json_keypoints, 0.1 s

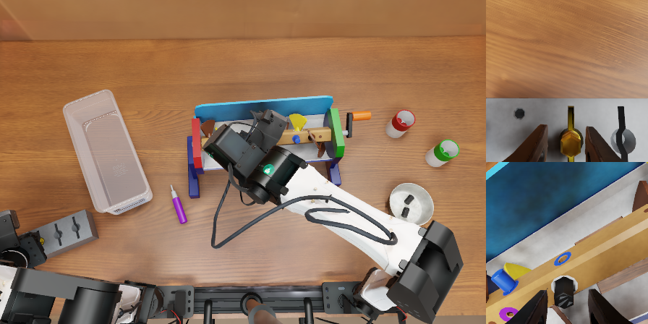R 320 17 206, 64 3 -77, -35 -88 -32, 31. L 143 528 87, 55 23 -80, 35 -94 -3, 26. Camera 29 40 917, 33 -1 -94, -2 -100 1
{"right": {"points": [243.4, 13.7, 298.3, 328.9, 39.3, 214.2, 311.2, -5.6, 197.9]}, "left": {"points": [76.9, 500.8, 183.0, 151.0, 506.9, 86.0, 134.8, 549.8, 87.3]}}

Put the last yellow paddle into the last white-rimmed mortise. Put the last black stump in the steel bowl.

{"right": {"points": [246.5, 15.1, 294.3, 331.5, 41.3, 210.0, 314.9, -2.8, 194.2]}, "left": {"points": [75.6, 500.4, 167.0, 147.7, 504.4, 68.5, 130.5, 546.7, 68.2]}}
